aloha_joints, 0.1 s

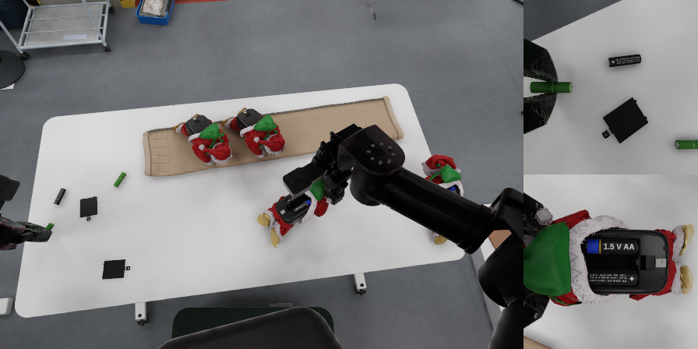R joints -68 -42 83 -95 19 22 80, 480 -190 85, 1 -3 -100, 86 51 0, 47. L joints -2 58 2 -91 6 62 -54, 387 552 35, 25 -10 -96, -38 -93 0, 13. Camera 152 -10 922, 41 -2 -91, -1 -100 1
[-0.035, 1.004, 0.042, -1.588, 0.106, 1.081, -0.944, 0.14, -1.191, -0.741, 1.446, -1.655, 0.324, 0.380, 1.394, 0.50]

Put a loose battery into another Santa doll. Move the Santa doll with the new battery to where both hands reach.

[-0.006, 1.024, 0.062, -1.619, 0.114, 1.060, -0.966, 0.00, -1.163, -0.660, 1.439, -1.731, 0.345, 0.663, 1.428, 0.03]
